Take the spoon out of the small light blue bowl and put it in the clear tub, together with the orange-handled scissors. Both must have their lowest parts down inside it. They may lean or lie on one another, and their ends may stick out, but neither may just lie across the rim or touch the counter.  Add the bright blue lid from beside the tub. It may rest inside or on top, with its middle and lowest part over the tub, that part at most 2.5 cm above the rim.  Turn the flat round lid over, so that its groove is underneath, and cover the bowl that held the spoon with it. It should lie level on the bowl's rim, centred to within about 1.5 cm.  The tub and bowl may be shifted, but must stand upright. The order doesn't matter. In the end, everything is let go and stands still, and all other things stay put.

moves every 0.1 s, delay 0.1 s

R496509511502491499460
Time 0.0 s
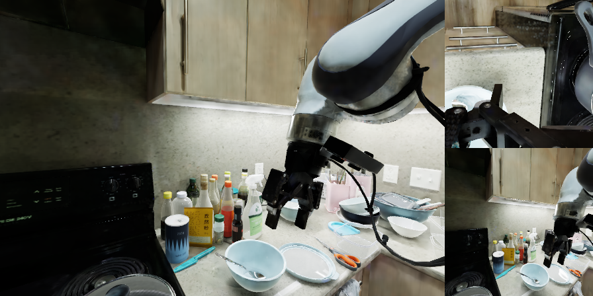C505 R531548336475596488419473447088e625443265

R492518522504482498460
R485531540506470497460
R479540555508461496460
R474547565509456495468
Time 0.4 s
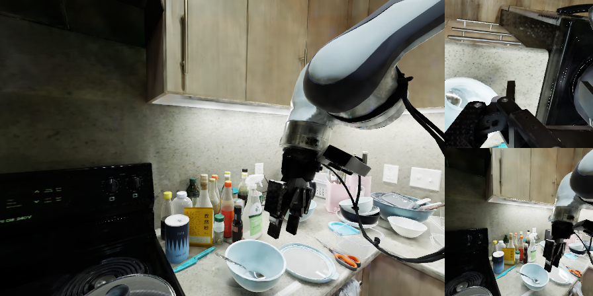C505 R529554341480597487434477429056e619444272

R471551570509454494478
R469552571510453494488
R469550571510452495500
R469549571510452495500
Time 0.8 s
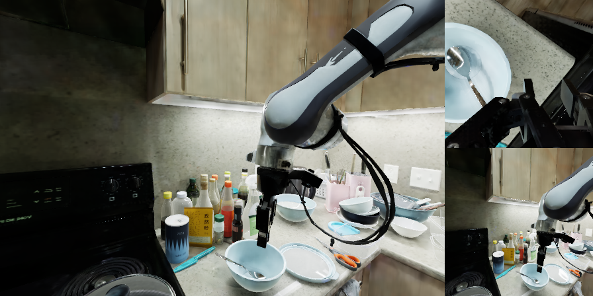C505 R523569358491599490472488405033e604449289

R470547571510452495500
R473542566509457496500
R475537560508462496500
R482524544506475498500
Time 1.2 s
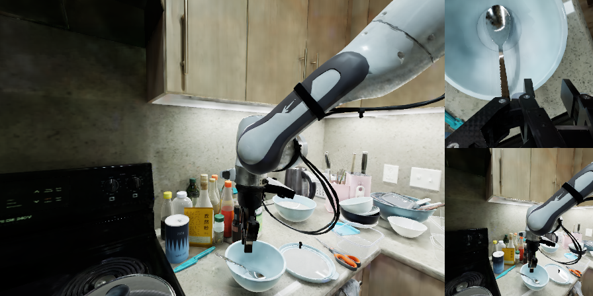C505 R516582374499600497516497401033e593458303

R488512530504485499500
R492502519503493500500
R496496514502496500500
R497495511502497500500
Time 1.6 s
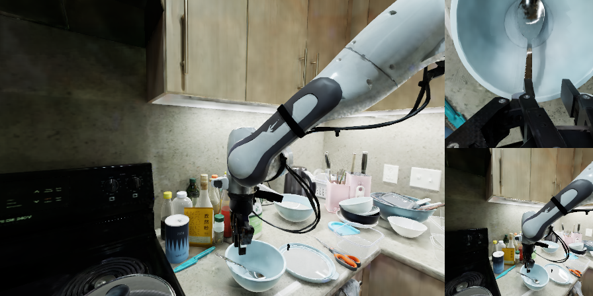C505 R514586379501600498527498404033e589463308

R499496510
R500498507
R500500505
R500501502
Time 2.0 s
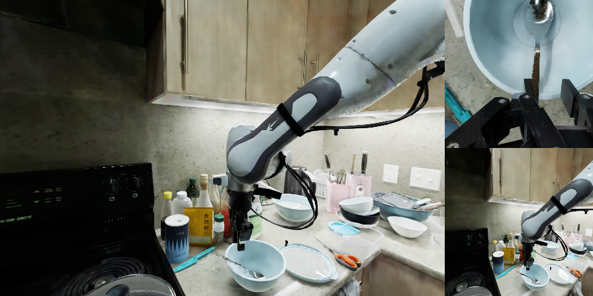C505 R513585382500600500529500404033e589463308

hold
hold
R500500498
R500499498
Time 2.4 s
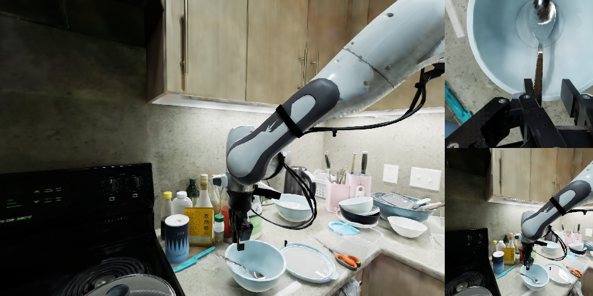C505 R513586382501600500529500404033e588463309

R501499498
R501499498
R500499498
R500499498
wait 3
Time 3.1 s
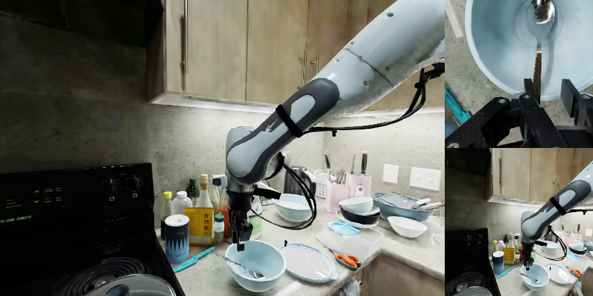C505 R513586382501600500529500404033e588464309

hold
R501510500500503501500
R500521500500506501500
R499537501500510501500
R498550501500513501500
R496550502501510501500
R496545503502507502500
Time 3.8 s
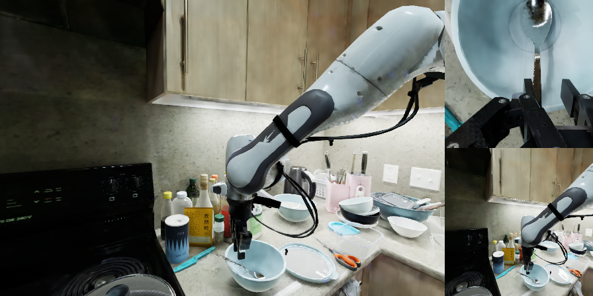C505 R514594381502600498522498403033e587466311

R496531505502505502500
R496520506503504502500
R496510506503503502500
R495505506503502502500
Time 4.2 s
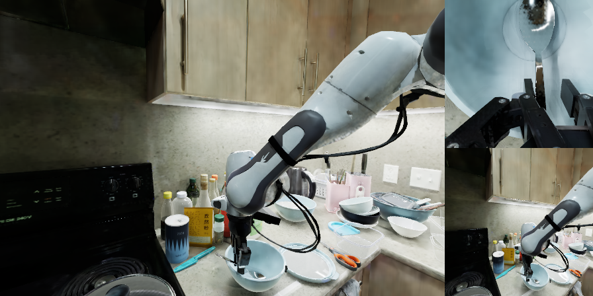C505 R514603380501600497519497402033e584471314

R496503506503502501500
R496503506503502501500
R496504505503502501500
R497504505502502501500
R497504504
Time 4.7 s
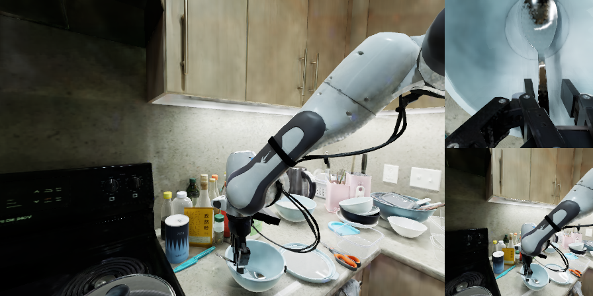C505 R513603381501600499518498402033e584471314

R498504503
R498502502
hold
hold
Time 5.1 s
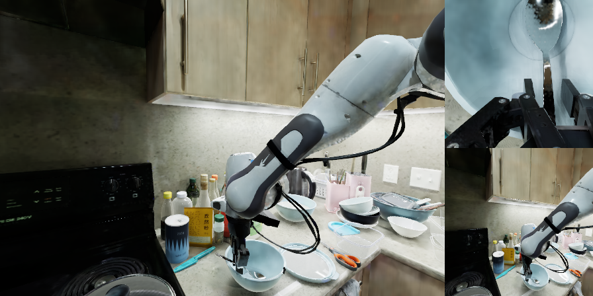C505 R513605382501600500518500402033e583471314

hold
hold
hold
hold
R500500498500500500466
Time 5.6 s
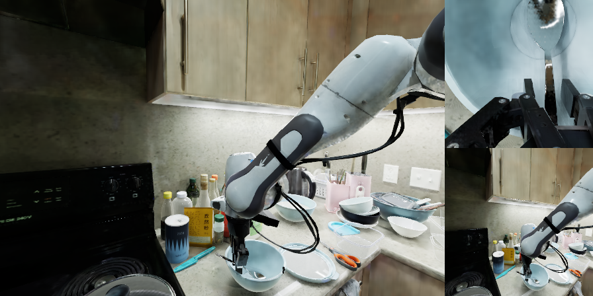C505 R513604382501600500517500402033e583472314

R500501498500500500466
R500500498500500500470
R500500499500500500479
R501499499500500500489
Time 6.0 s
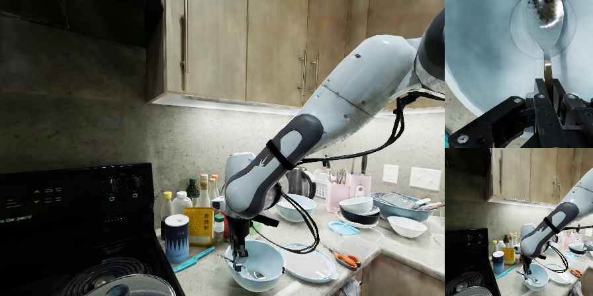C505 R513604382501600500518500402011e583472314

R501499499500500500489
R501485499500500500489
R501471499
R501451499
R503433497
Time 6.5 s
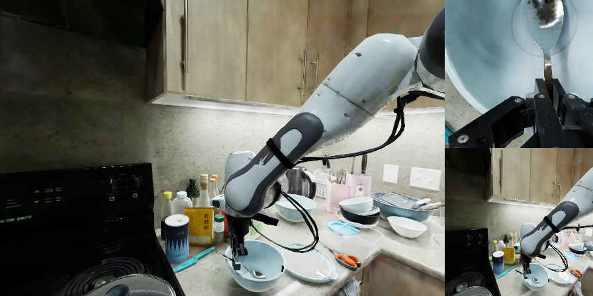C505 R512601383499600501517501402011e584470313

R511421497498503499490
R518416497498507499490
R543432505496519498490
R565450512494531497490
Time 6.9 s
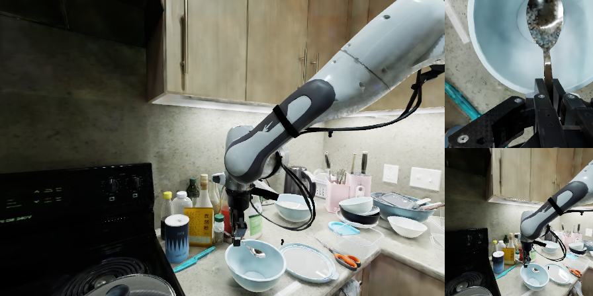C505 R513580385499600501510501401011e589463308

R584474518493540497490
R593490520492544497490
R595499518492546497490
R592501516492547497490
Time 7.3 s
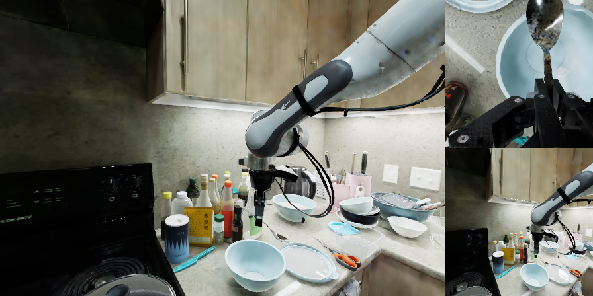C505 R537574395500600495468495405011e597458307

R589500515492548497490
R587498514492548498490
R586497514492548498490
R585497514492548498490
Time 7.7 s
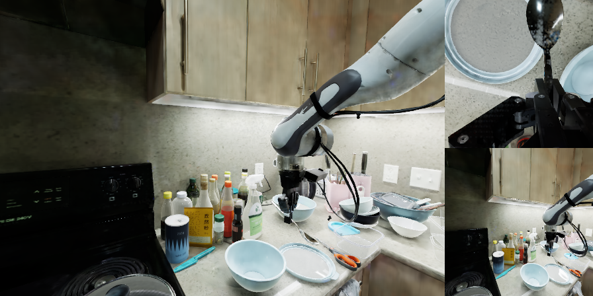C505 R564576404498599489427492433011e603457310

R585498515492548498490
R583499516492548499490
R582501519491548499490
R581503521491548499490
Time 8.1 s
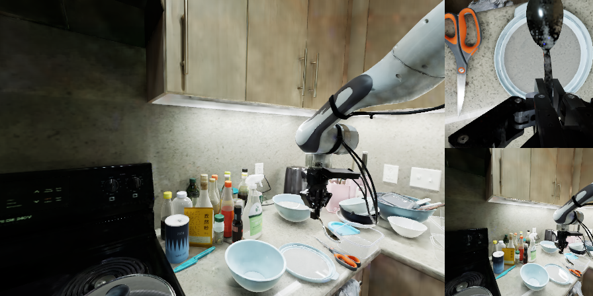C505 R590576411493599486403490477011e609458313

R581504525491548498490
R580505527491547498490
R579506529491547498490
R579506530491547499490
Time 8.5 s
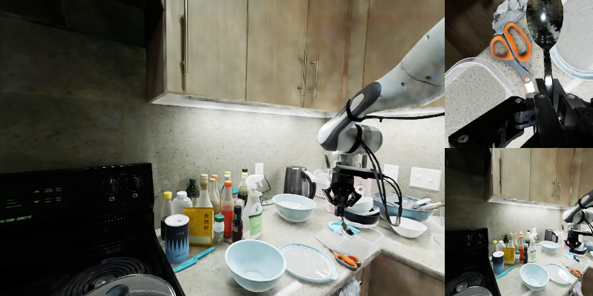C505 R613577418488598485403491520011e613461319

R580506531490548499490
R581506531490548499490
R575514529491544499490
R568521527491540499490
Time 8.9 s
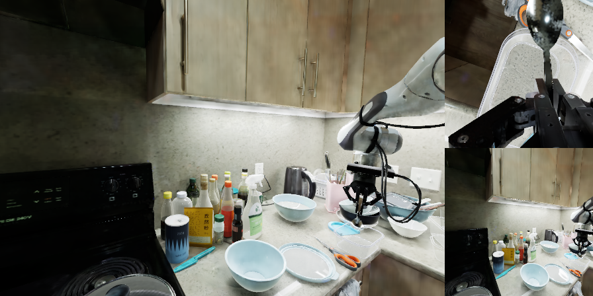C505 R641578428482598488428495569011e620469328

R543531518493527500490
R522537511494515500490
R506528505495506501490
R499516503497503501490
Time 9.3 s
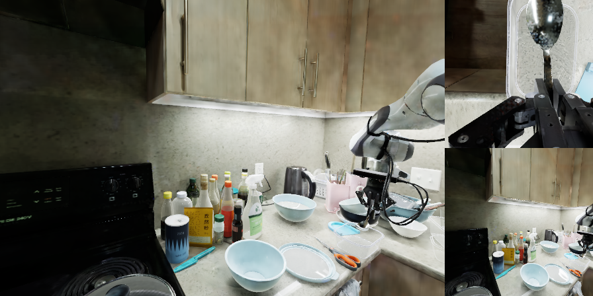C505 R652588432480597488445499583011e624477335

R499505503
R500499502
R500497501
hold
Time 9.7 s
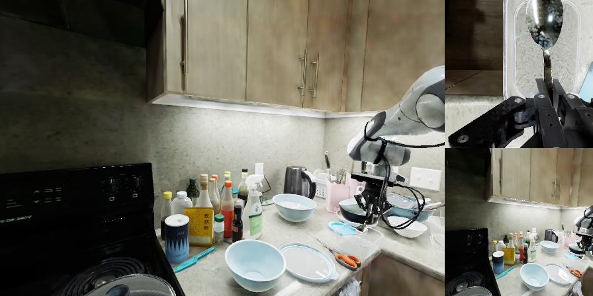C505 R651589433480597488445499584011e624479337

R500499498
R500500497
R500500497
hold
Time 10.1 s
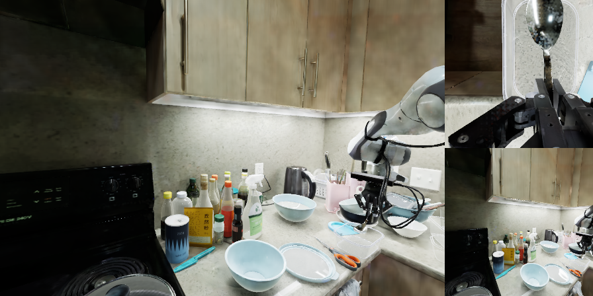C505 R651589433479597487446499584011e625479337

hold
hold
hold
hold
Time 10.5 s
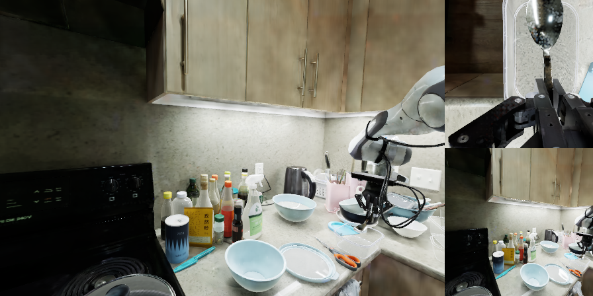C505 R651589432478597487446499584011e625480338

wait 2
R501512499
R501524499
R500541498
R500553500
R501551502
R501544504
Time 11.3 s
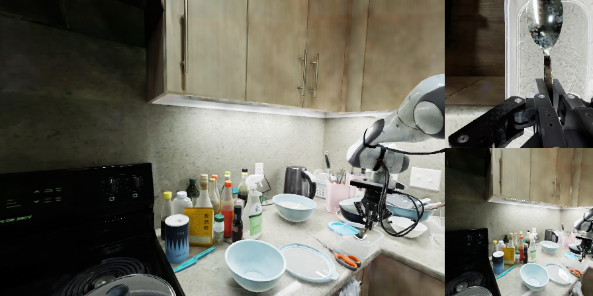C505 R650601431478596484446502584011e625484340

R502530505
R502518507503499500490
R502508508504499500490
R502503508504499500490
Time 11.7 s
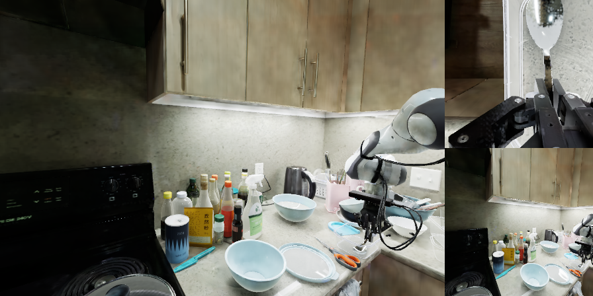C505 R650609430479596483447504585011e625488342

R502501508504499500490
R502501507504499500490
R502502506504499500490
R502502506504499500490
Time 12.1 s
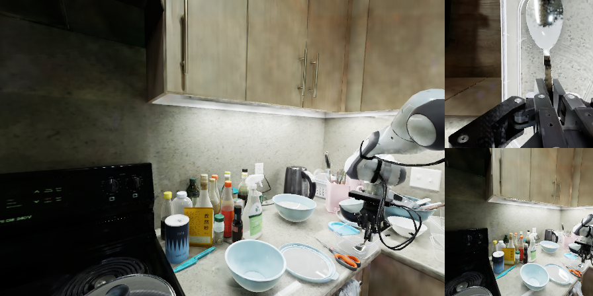C505 R650608431479596484447503585011e625489342

R501502504503499501490
R501502501
hold
hold
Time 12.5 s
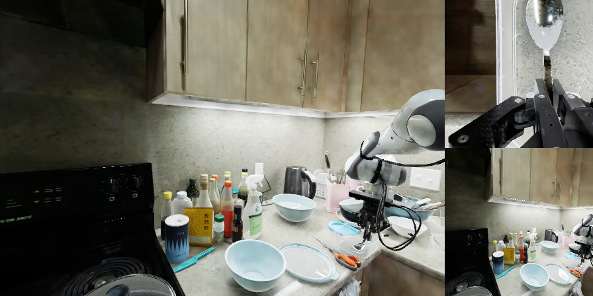C505 R651609432479597486446500584011e625489342

R500501498
R499501498
R499501498
R499501498
R499501498
R499501498
R499501498
R499500498500500500514
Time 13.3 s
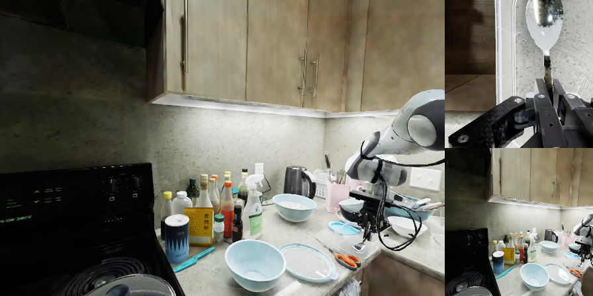C505 R651609432479597486446500584011e625489342

R499500498500500500511
R499487498500500500511
R500471500
R500449502
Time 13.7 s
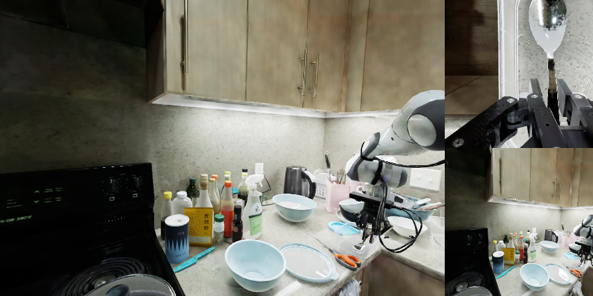C505 R651609432478597486446500584021e625487342

R500431500
R489425493500490498500
R478425486501480496500
R463446480503468495500
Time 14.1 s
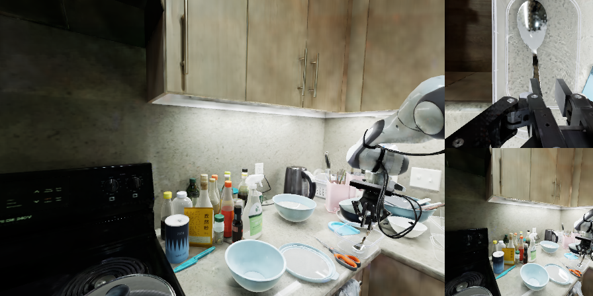C505 R649595435478597489443496582021e625482338

R452466476504460494500
R449485474506455493500
R450495477508453493500
R451498478509452493500
